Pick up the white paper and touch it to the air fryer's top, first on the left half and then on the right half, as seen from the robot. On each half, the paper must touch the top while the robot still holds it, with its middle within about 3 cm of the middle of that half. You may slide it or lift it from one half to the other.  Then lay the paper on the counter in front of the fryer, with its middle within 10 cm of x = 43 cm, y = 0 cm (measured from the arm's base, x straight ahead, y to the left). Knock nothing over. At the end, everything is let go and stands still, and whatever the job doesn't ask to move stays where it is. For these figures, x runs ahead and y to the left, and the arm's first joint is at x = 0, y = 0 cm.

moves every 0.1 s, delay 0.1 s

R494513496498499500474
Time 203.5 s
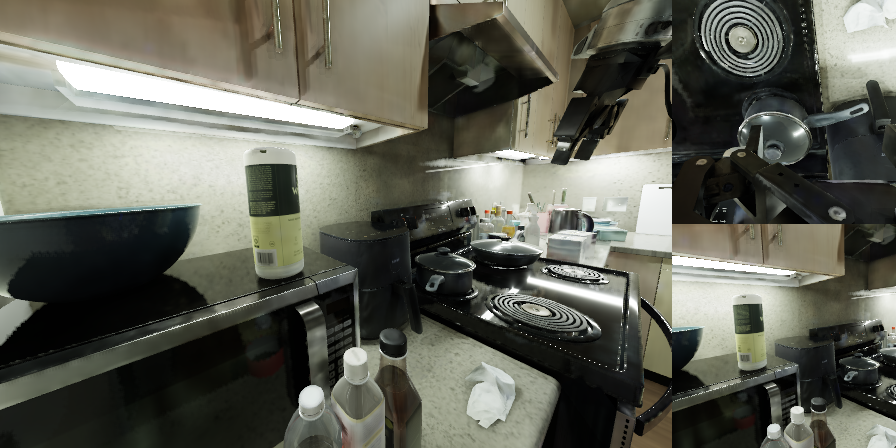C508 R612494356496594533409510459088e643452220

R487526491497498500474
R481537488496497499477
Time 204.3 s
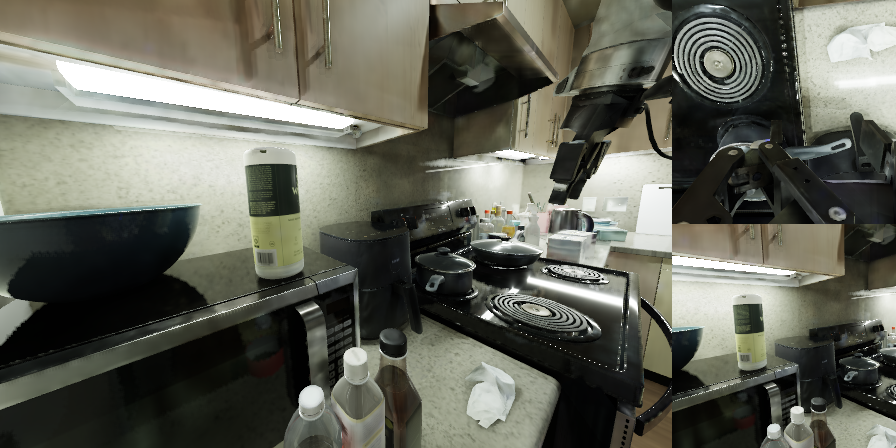C508 R604513350497597524412509452061e644452221

R477532490497499502500
R474537488496498502500
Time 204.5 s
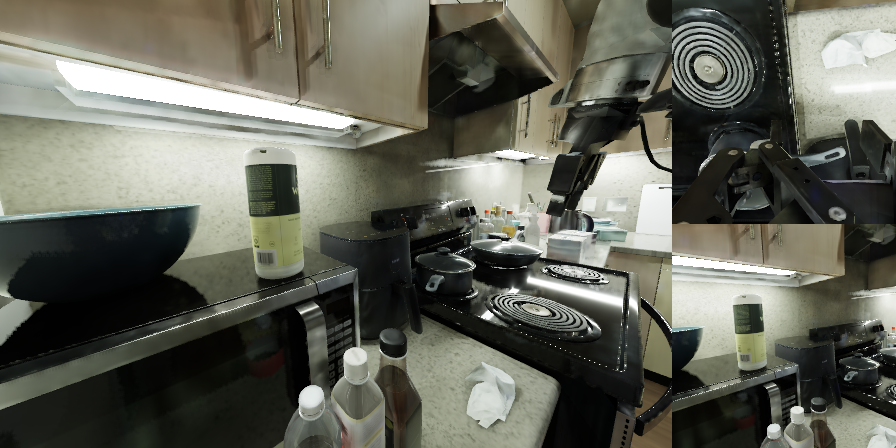C508 R602517348497597522413508451061e644452221

R478530492497499501500
R478532492497499501500
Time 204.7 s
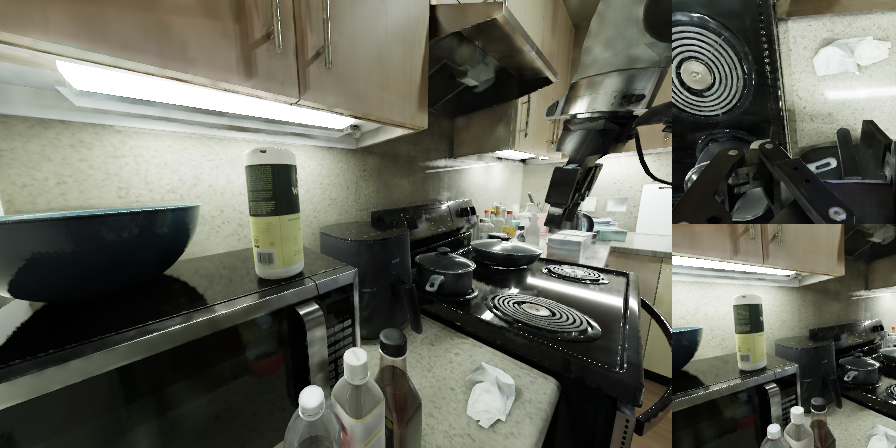C508 R600523346497598520414507450061e644452221

R477534492497499501500
R474539491496499501500
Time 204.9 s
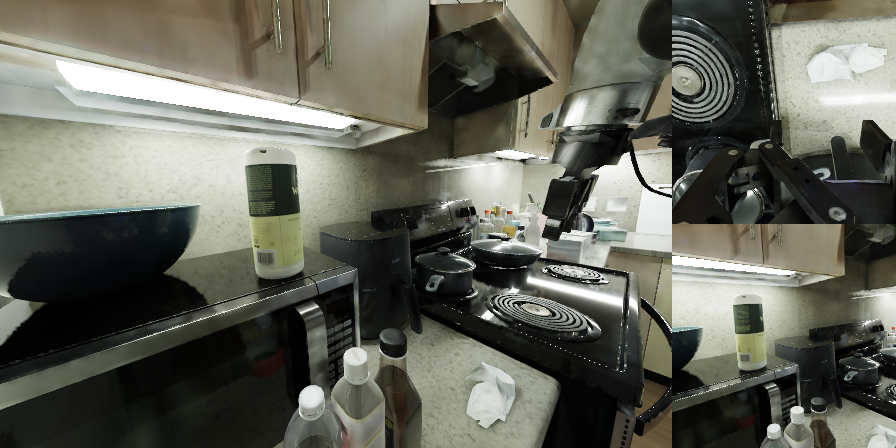C508 R598527345497598518415507448061e644451222

R478531493497499501500
R478533494496499501500
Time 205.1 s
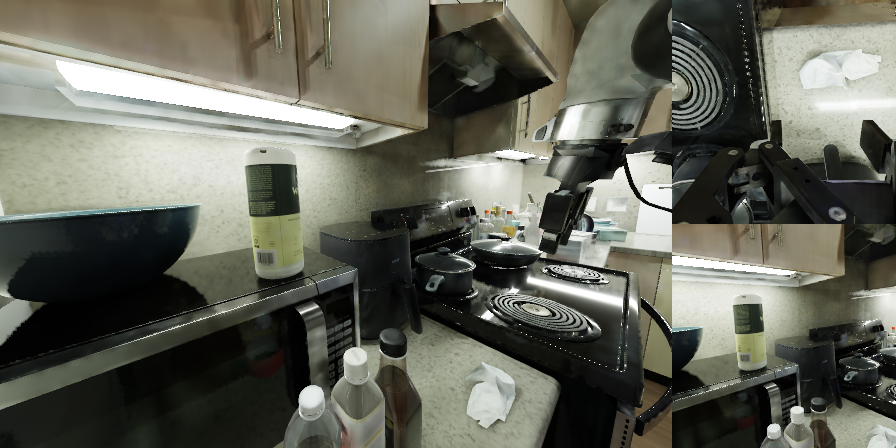C508 R595533343497599516415506447061e644450224

R478535495495499501500
R476541494494498501500
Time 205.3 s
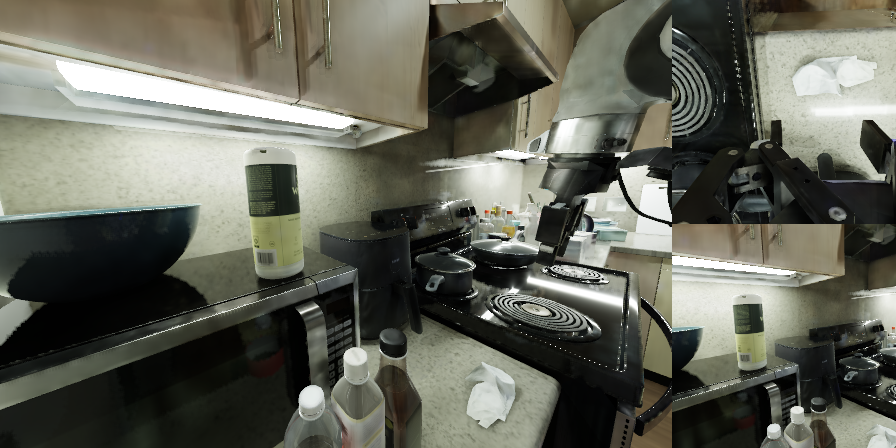C508 R593537342497599514416505446061e644449226

R479533496495499501500
R480535498496500501500
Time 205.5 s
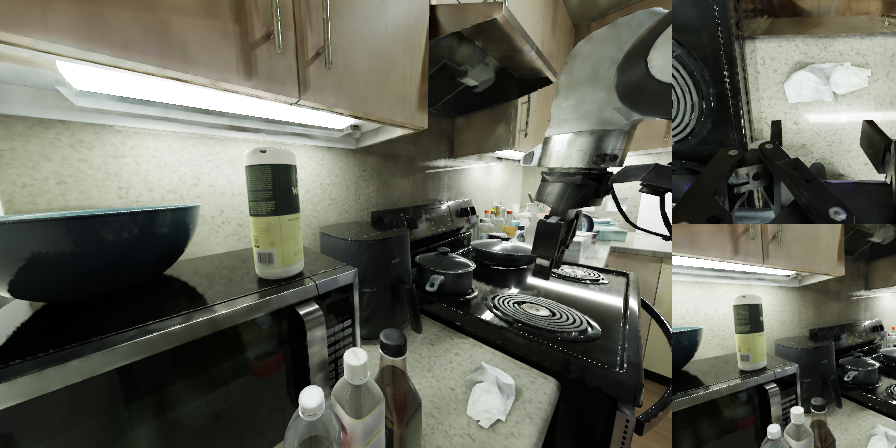C508 R590543340497599511417503444061e643447229

R479537500
R478543500498500501500
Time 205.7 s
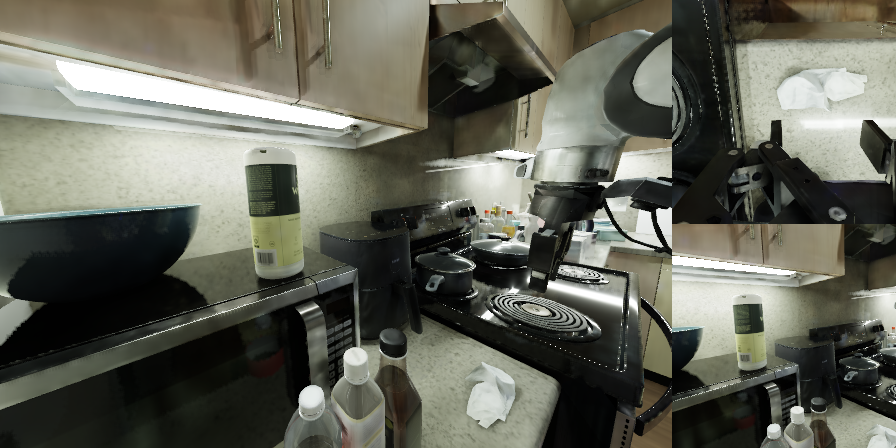C508 R589547340497599510418503443061e641446233

R481535499
R483537502
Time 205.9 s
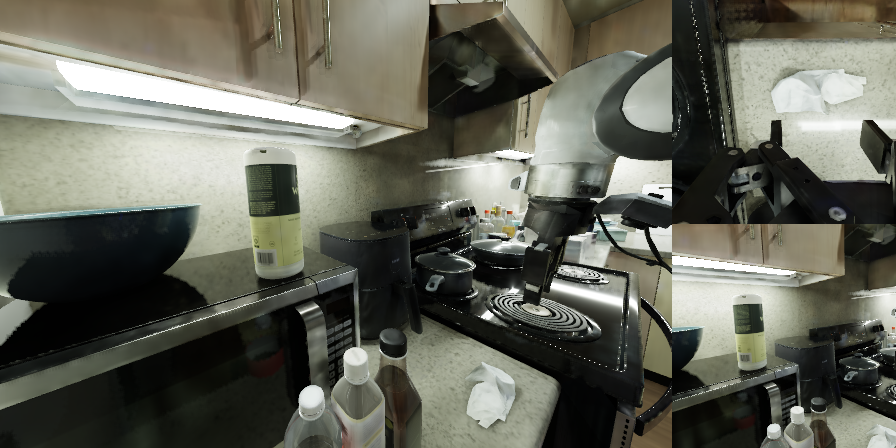C508 R586553340497600509418502442061e640444236

R483539507
R483543509
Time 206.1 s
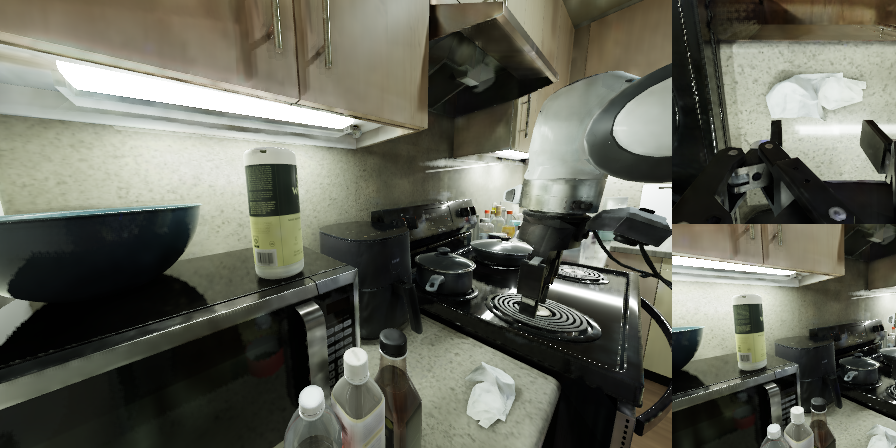C508 R585558340496600509419502442061e637442240

R485537507
R487534508
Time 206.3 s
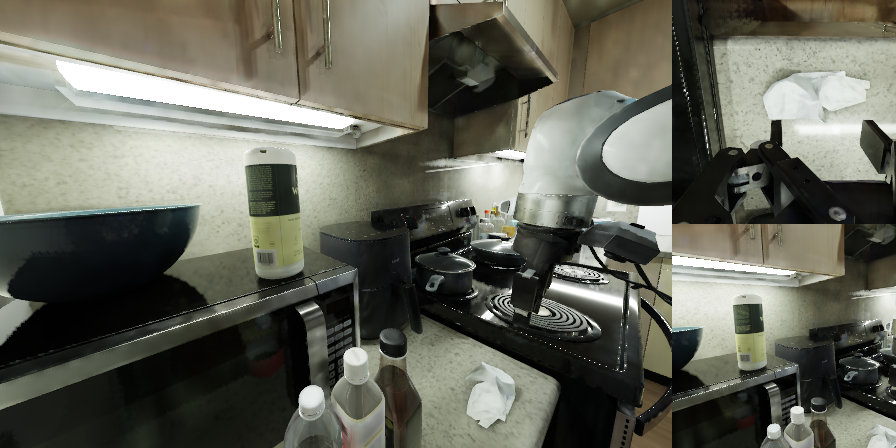C508 R584564341496600509419502442061e635441245

R488529508
R489526508
